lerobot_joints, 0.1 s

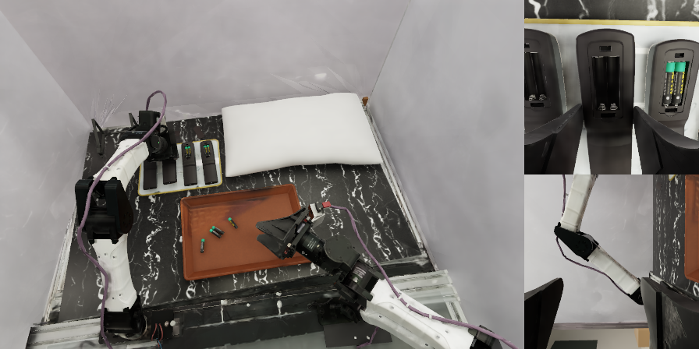R joints 45 32 14 17 -3 91, 171 -65 229, 66 75 -2, -2 -1 -100, 82. L joints -6 132 111 -35 -5 -11, 550 256 49, 55 2 -83, 9 -99 4, 49. Camera -83 -50 917, 52 -3 -85, -8 -100 -1
{"right_j1.pos": 45.0, "right_j2.pos": 32.3, "right_j3.pos": 14.0, "right_j4.pos": 17.3, "right_j5.pos": -3.0, "right_j6.pos": 90.8, "right_grip.pos": 91, "left_j1.pos": -5.9, "left_j2.pos": 132.4, "left_j3.pos": 110.5, "left_j4.pos": -35.1, "left_j5.pos": -4.5, "left_j6.pos": -10.6, "left_grip.pos": 55}

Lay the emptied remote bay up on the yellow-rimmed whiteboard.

{"right_j1.pos": 45.0, "right_j2.pos": 32.3, "right_j3.pos": 14.0, "right_j4.pos": 17.3, "right_j5.pos": -3.0, "right_j6.pos": 90.8, "right_grip.pos": 91, "left_j1.pos": -6.6, "left_j2.pos": 133.6, "left_j3.pos": 108.8, "left_j4.pos": -33.0, "left_j5.pos": -6.3, "left_j6.pos": -9.1, "left_grip.pos": 7}
